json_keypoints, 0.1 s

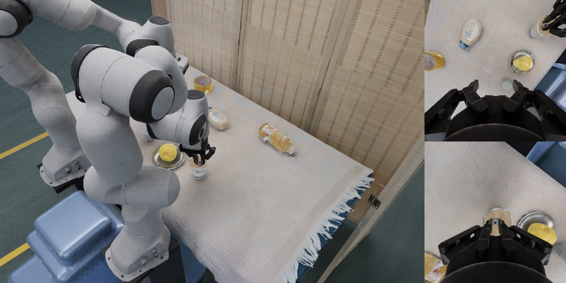R 323 -155 89, 1 -2 -100, -56 83 -3, 15. L 396 100 218, 0 0 -100, -86 -51 0, 85. Camera -188 -752 1057, 47 48 -74, 72 -70 0
{"right": {"points": [322.2, -152.5, 209.4, 333.2, -169.9, 89.9, 313.7, -140.8, 89.0]}, "left": {"points": [395.8, 100.2, 337.7, 351.4, 73.5, 217.5, 441.4, 126.8, 217.9]}}

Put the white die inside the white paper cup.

{"right": {"points": [317.6, -153.5, 200.3, 326.6, -167.4, 80.3, 308.1, -140.1, 80.3]}, "left": {"points": [395.9, 100.3, 337.6, 351.2, 73.4, 217.5, 441.6, 126.9, 217.8]}}
